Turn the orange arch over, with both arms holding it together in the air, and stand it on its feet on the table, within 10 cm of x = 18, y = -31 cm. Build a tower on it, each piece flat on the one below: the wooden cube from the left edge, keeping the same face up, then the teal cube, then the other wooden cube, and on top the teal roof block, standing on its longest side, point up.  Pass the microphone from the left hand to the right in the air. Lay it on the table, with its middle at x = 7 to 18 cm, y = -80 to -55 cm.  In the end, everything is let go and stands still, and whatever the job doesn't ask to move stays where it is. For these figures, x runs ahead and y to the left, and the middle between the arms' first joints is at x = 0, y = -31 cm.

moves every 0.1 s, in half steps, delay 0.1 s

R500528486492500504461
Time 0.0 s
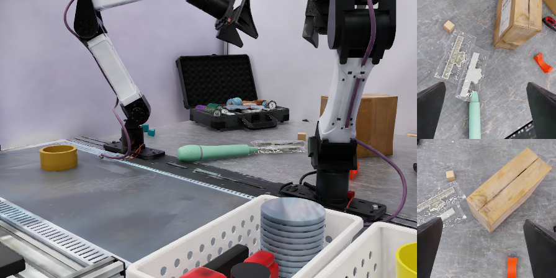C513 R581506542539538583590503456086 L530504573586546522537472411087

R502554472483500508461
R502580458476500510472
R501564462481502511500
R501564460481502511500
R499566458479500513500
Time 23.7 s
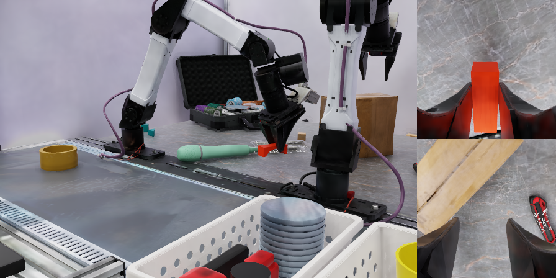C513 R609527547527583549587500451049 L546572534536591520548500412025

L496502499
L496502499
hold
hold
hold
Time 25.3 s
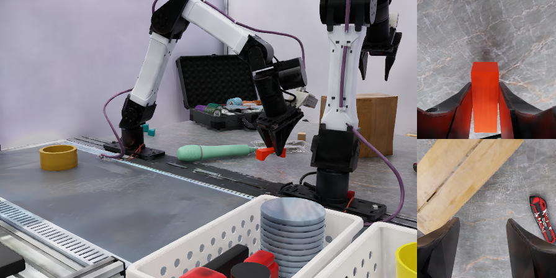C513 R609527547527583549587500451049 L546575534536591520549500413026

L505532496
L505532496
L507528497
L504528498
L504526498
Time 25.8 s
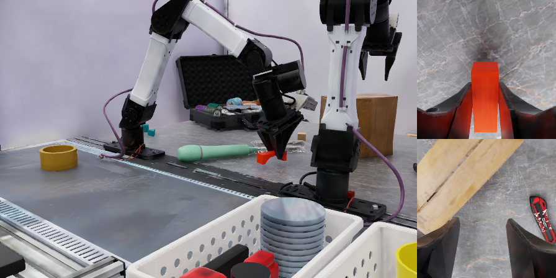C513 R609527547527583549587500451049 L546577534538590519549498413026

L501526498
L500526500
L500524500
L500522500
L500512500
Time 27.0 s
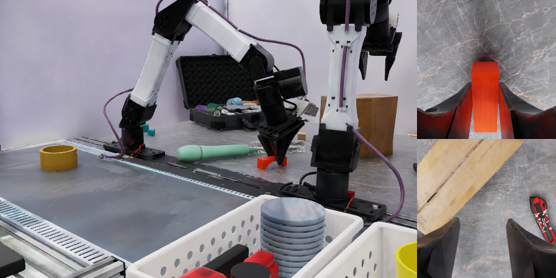C513 R609527548528582549587500451049 L546580533537591520548499412048

hold
L494466498
L491436496
L486408495
L492378490
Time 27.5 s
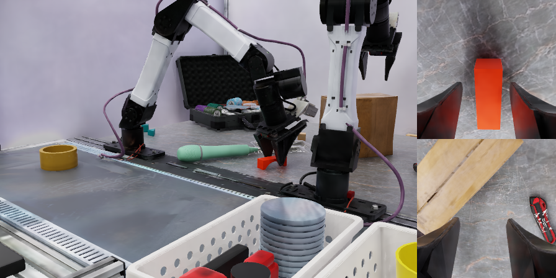C513 R609527548528582549587500451049 L544579534533592521547503412050

L491388520498502496500
L483412554500506500500
L473444583503508507500
L476466578503508509500
L467480581505510513500
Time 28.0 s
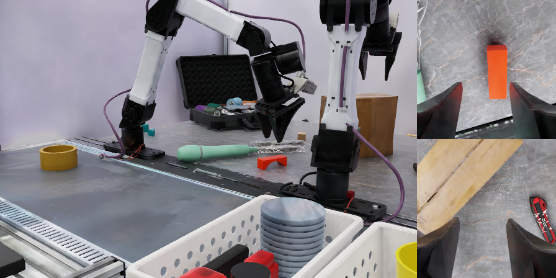C513 R609527548528582549587500451049 L544565541535591520545502411050

L462486578505514513500
L456486586504516515500
L465480573503512509500
L467478574503514509500
L463482572503516509500
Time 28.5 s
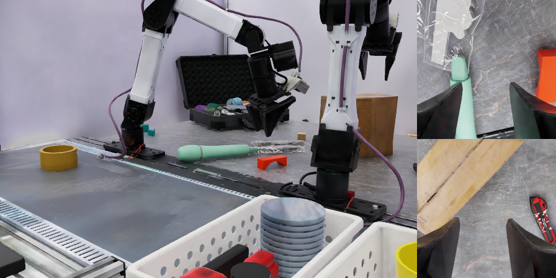C513 R609527548528582549587500451049 L539565555529593521539508408050

L456484583501516513500
L461484572500512510500
L459484571500514510500
L457486567500516510500
L448488576501518513500
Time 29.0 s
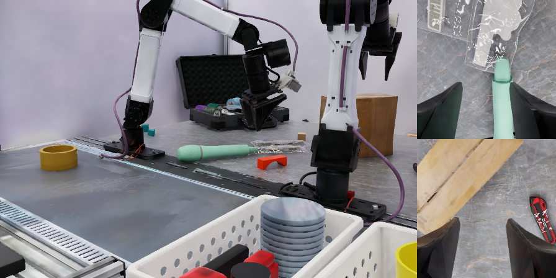C513 R609527548528582549587500451049 L533565568524595520532512406050

L458486566500514510500
L455486566500514510500
L452488564500516510500
L444490573499518512500
L451488561499514509500
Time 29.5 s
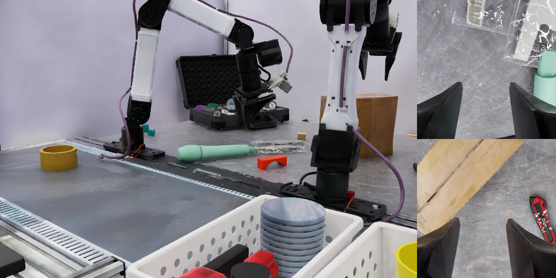C513 R609527548528582549587500451049 L526565583519596520525515404050

L452488560498516511500
L448490559498518511500
L440492568497518512500
L446492558498514511500
L447490553498516511500
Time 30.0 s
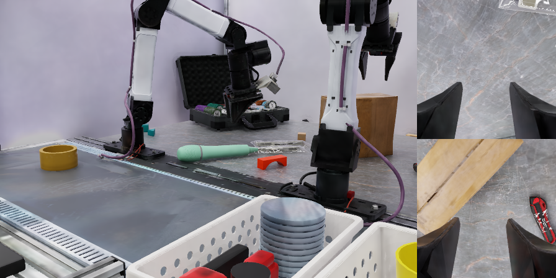C513 R609527548528582549587500451049 L518565597514597519518517403050

L445492552496518509500
L437494561495518511500
L444492551496514509500
L445492550496516509500
L443494548494518508500
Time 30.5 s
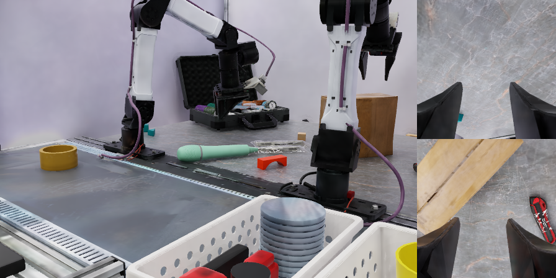C513 R609527548528582549587500451049 L510565609509598518510517402050

L433496556493518510500
L441496547494514508500
L439500543493516510500
L440502542492520509500
L432506551491520510500
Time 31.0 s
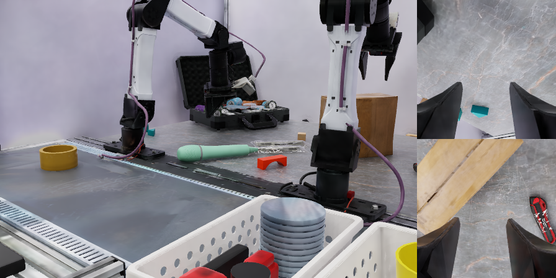C513 R609527548528582549587500451049 L500565620506598517501517401050

L439506541491514510500
L441508537491516510500
L441512537488518511500
L433514549488520511500
L442510543489514509500
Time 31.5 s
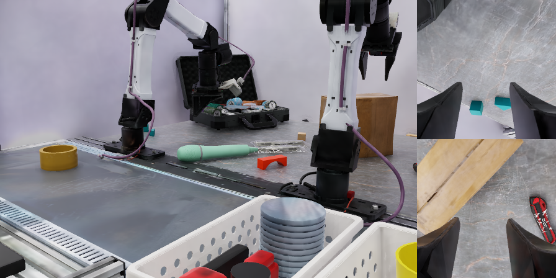C513 R609527548528582549587500451049 L488566631501599514494514401050

L445506542490516508500
L448502545491520506500
L439500555493520507500
L449498547495514504500
L449498547495516504500
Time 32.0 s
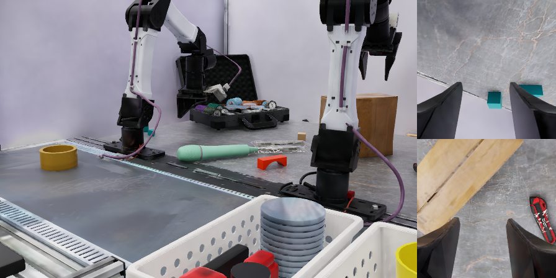C513 R609527548528582549587500451049 L476570640496599510486509401050

L446500548494518506500
L435502557494518506500
L443502548492514504500
L443502546492516504500
L441502547495520504500
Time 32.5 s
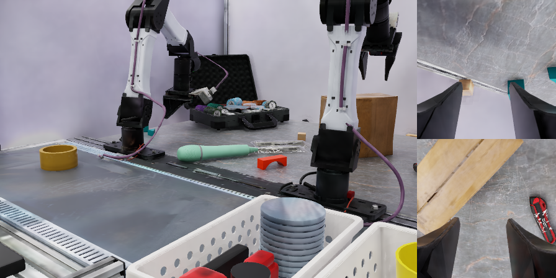C513 R609527548528582549587500451049 L465572648494600507478506403050

L431504548494520506500
L438502538494516506500
L448502537495514504500
L458500534496514502500
L460500531496512502500
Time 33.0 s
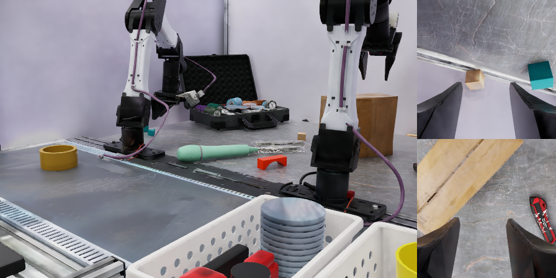C513 R609527548528582549587500451049 L454574655492600505470502405050

L460502526496510502500
L467500524499508502500
L475498522499506502500
L478496521
L479496520500504500500
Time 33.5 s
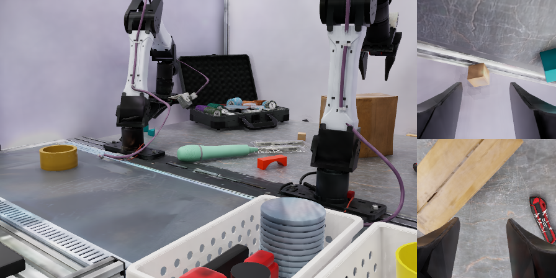C513 R609527548528582549587500451049 L449576657491600503465500406050

L478496519
L476496518499504502500
L482494517
L485492514
L491492510
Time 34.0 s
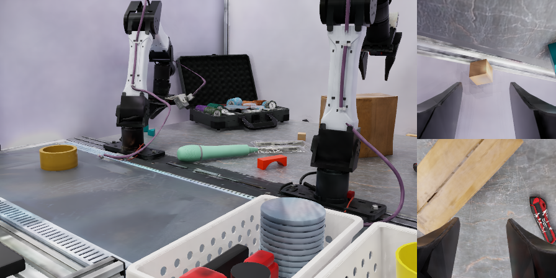C513 R609527548528582549587500451049 L447577659491600503463499407050

L492490509
L492490509
L492490509
L491492506
L494498498
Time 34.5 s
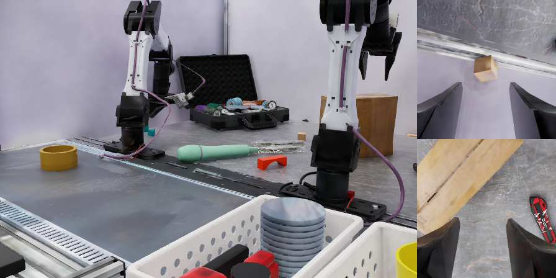C513 R609527548528582549587500451049 L446576661491599505463501407050

L497502493
L500502493
L501500496
hold
hold
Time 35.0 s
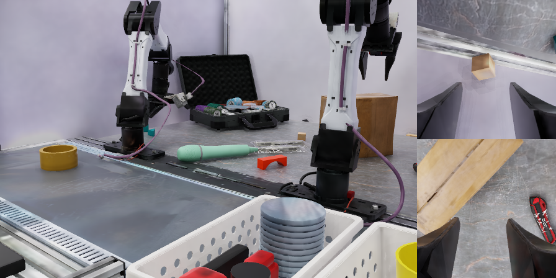C513 R609527548528582549587500451049 L445576660491600503463499407050

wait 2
L493516507503500502500
L486528510
L482540512504500505500
L479546510
L482544505502500504500
L484542499502500504500
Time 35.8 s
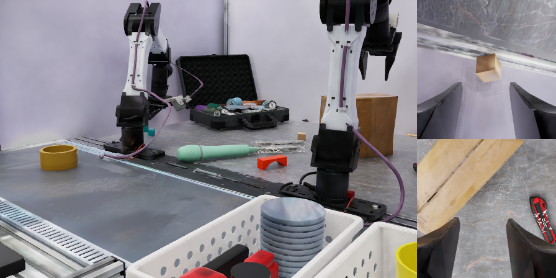C513 R609527548528582549587500451049 L443580663489599505463501407050

L486538495
L487536494
L489536495499500504500
L487538494
L490534491
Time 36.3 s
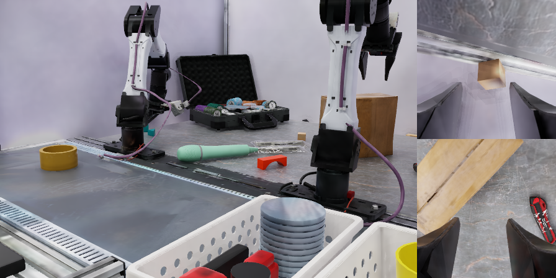C513 R609527548528582550587500451049 L442583665487599507463502407050

L491528489
L493522486
L495520487
L496520485
L496520485
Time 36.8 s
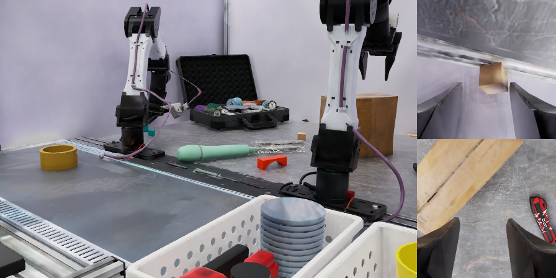C513 R609527548528582550587500451049 L441584665487599507463502407050

L496516485
L497510493
L498504499
hold
hold
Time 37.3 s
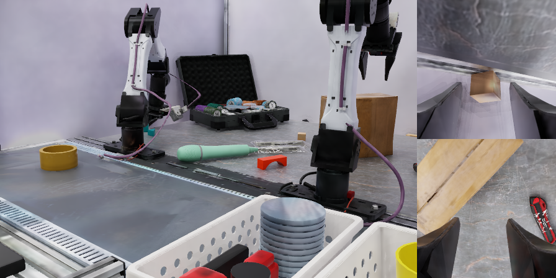C513 R609527548528582550587500451049 L441586663486599506463501407050

hold
hold
L499500497500500500460
L499500497500500500460
L499498497500500500462
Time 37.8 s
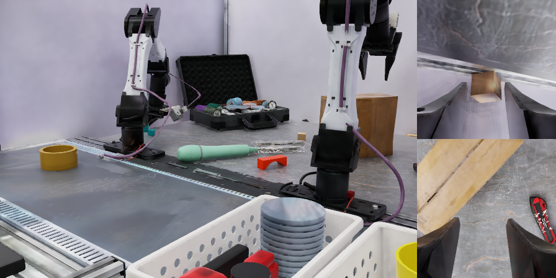C513 R609527548528582550587500451049 L441587663486599506463501407029

L500498500500500500472
L500496500500500500472
L500496500500500500472
L509454490
L521412480
L548412468500504500490
L573416467504510498490
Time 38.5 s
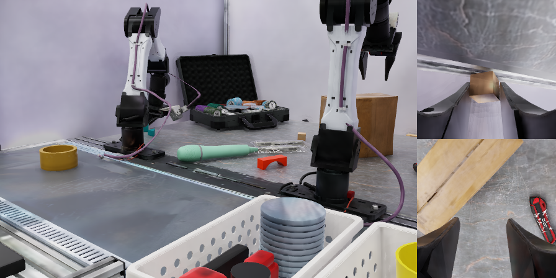C513 R609527548528582550587500451049 L441584660486599502463496407029

L594434472508514498490
L572458476506510499490
L566476463501508498490
L564478456501508498490
L576474452502510497490
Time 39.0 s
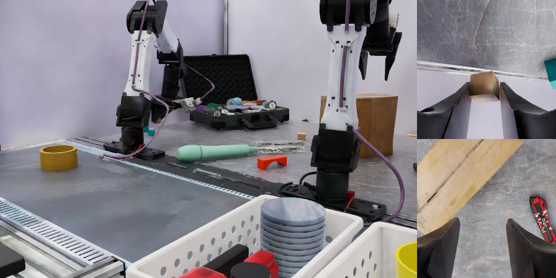C513 R609527548528582550587500451049 L455578655486599505453498412029

L565468464505508496490
L567468465505508496490
L564472459505506496490
L575476447502508497490
L561476457502506497490
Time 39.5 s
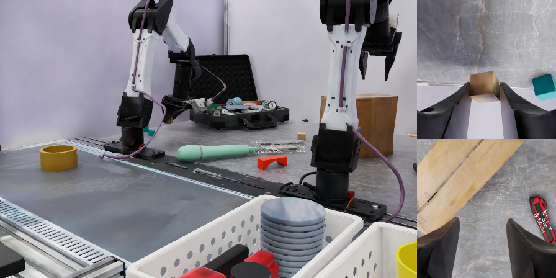C513 R609527548528582550587500451049 L468577648487599506445498417029

L562474455505508496490
L560474451505506496490
L568474442503508495490
L559472455503506495490
L557474452503506495490
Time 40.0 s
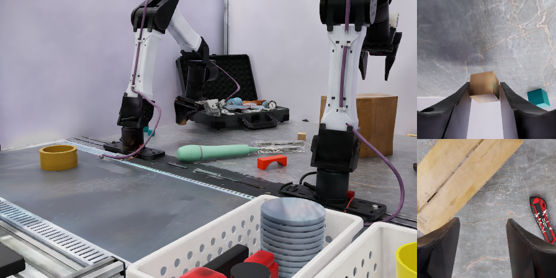C513 R609527548528582550587500451049 L481576639488599508436498423029

L554478445502506497490
L564476434502508497490
L554476445502508497490
L551476445502506497490
L548476443502504497490
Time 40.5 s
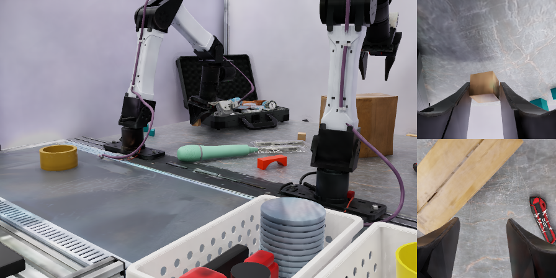C513 R609527548528582550587500451049 L492575630489599509430498429029

L558476433501506496490
L548476443501506496490
L548476440501506496490
L548474440502504494490
L557472430502508494490
